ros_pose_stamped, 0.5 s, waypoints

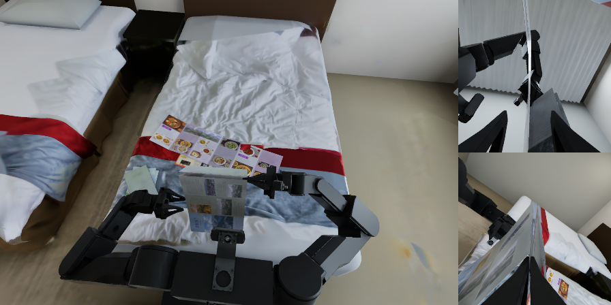R 281 -41 456, -1 100 -3, 82 2 57, 2. L 249 187 277, 1 -100 3, 98 1 -20, 44. Camera -101 -2 1152, 57 3 -82, 9 -100 3
right_pose: {position: {x: 0.2809, y: -0.0406, z: 0.4562}, orientation: {x: -0.329, y: -0.638, z: -0.616, w: 0.325}}
right_gripper: {position: 0.0015}
left_pose: {position: {x: 0.2491, y: 0.1866, z: 0.2767}, orientation: {x: 0.437, y: 0.541, z: -0.553, w: 0.460}}
left_gripper: {position: 0.0438}

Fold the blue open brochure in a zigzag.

right_pose: {position: {x: 0.2809, y: -0.0406, z: 0.4561}, orientation: {x: -0.330, y: -0.637, z: -0.615, w: 0.326}}
right_gripper: {position: 0.0000}
left_pose: {position: {x: 0.2469, y: 0.1614, z: 0.2803}, orientation: {x: 0.441, y: 0.531, z: -0.556, w: 0.464}}
left_gripper: {position: 0.0000}
